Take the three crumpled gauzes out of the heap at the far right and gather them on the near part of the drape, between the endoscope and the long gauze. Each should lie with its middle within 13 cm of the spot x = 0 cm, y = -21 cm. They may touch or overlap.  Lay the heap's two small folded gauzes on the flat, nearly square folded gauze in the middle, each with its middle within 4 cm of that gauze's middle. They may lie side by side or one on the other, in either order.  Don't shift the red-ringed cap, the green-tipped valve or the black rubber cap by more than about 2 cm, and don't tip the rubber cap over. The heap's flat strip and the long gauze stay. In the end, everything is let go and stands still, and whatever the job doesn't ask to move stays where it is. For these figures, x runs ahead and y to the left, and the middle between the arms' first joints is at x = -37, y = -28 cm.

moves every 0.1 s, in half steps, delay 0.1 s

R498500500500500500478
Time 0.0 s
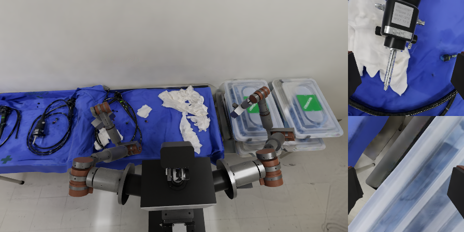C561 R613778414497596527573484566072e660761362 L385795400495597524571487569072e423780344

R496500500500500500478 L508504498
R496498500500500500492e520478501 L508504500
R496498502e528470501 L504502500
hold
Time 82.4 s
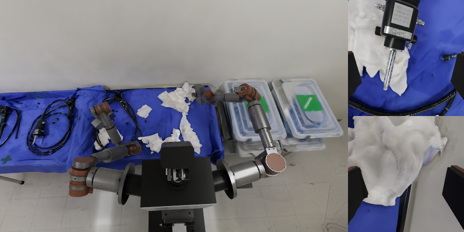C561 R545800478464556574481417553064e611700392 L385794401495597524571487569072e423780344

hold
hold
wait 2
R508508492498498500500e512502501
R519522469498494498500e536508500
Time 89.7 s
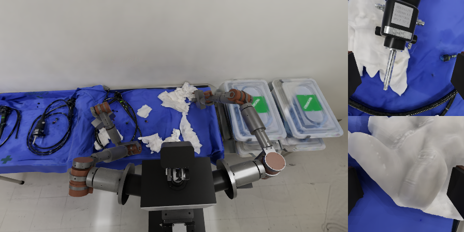C561 R548818475473569567479428566071e602706392 L385794401495597524571487569072e423780344

hold
R500500502
R500498504
R500498506
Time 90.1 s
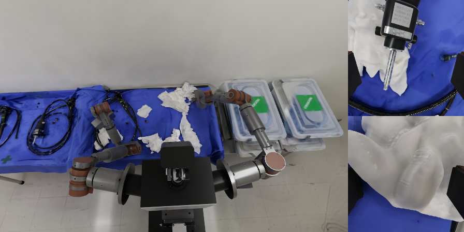C561 R548818476473569567479428566071e602706392 L385794401495597524571487569072e423780344

hold
R500500502
R498500504
R498500504
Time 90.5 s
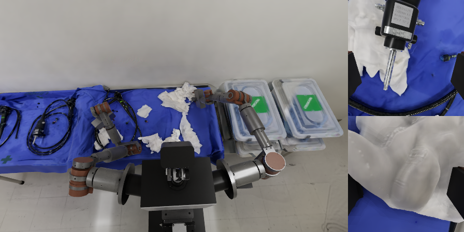C561 R548817477473569567479428566072e601706392 L385794401495597524571487569072e423780344

hold
hold
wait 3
R500500502498500500500
R500500504494500498500
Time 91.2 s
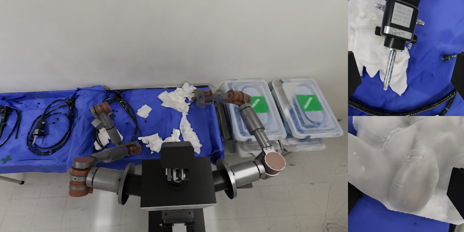C561 R547818477473570566479429567072e599706392 L385794401495597524571487569072e423780344

R500500504494500498500
R498500504494500498500
hold
hold
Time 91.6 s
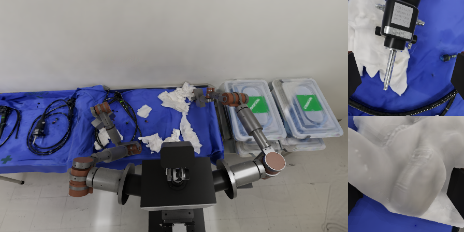C561 R547818477474573563478432570071e596705391 L385794401495597524571487569072e423780344

hold
hold
hold
hold
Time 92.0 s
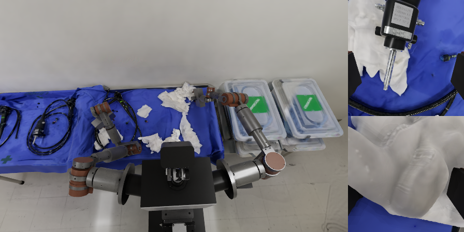C561 R547818477474573563478432570071e596705391 L385794401495597524571487569072e423780344

hold
R500498502
R500498504504500500500
R500498504
